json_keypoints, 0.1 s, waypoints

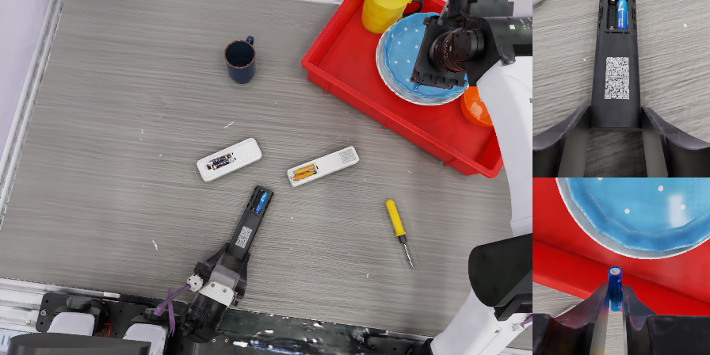R 499 -233 157, 48 -4 -87, -9 -100 0, 9. L 152 59 17, 94 -28 -21, -29 -96 0, 40. Camera 145 1 756, 22 2 -98, 13 -99 0
{"right": {"points": [441.0, -227.4, 261.5, 500.3, -218.2, 156.6, 497.6, -247.3, 156.6]}, "left": {"points": [39.4, 92.9, 42.1, 143.3, 30.6, 17.4, 160.4, 87.8, 17.3]}}

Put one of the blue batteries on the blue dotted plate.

{"right": {"points": [489.6, -268.2, 241.2, 552.6, -260.0, 138.9, 551.6, -280.0, 138.7]}, "left": {"points": [39.5, 92.3, 42.6, 145.3, 36.6, 17.4, 158.5, 80.6, 17.4]}}
